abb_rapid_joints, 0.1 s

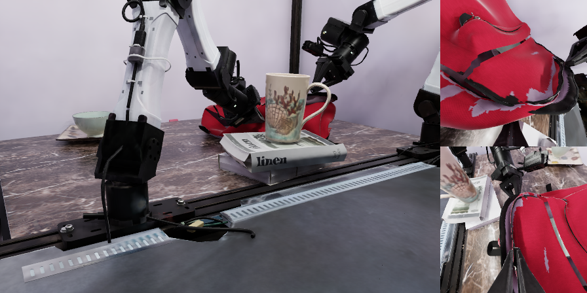R joints 18 75 54 -46 -43 -54, 240 -216 157, 8 73 -67, 98 -17 -7, 8. L joints -51 115 65 17 25 -29, 274 -52 80, 14 -85 -50, -63 -47 62, 0. Camera -552 563 269, 83 -49 -25, -51 -86 -1
T_ROB_R: MoveAbsJ [18.1,75.3,54.2,-46.5,-42.8,-54.5], vmax, fine, tool0;
T_ROB_R: g_MoveTo 7.7;
T_ROB_L: MoveAbsJ [-51.1,115.3,64.8,16.8,24.7,-29.5], vmax, fine, tool0;
T_ROB_L: g_MoveTo 0.0;

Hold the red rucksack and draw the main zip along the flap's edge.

T_ROB_R: MoveAbsJ [21.7,69.2,48.1,-36.5,-38.1,-43.9], vmax, fine, tool0;
T_ROB_R: g_MoveTo 0.2;
T_ROB_L: MoveAbsJ [-51.5,117.7,68.0,16.4,24.4,-29.7], vmax, fine, tool0;
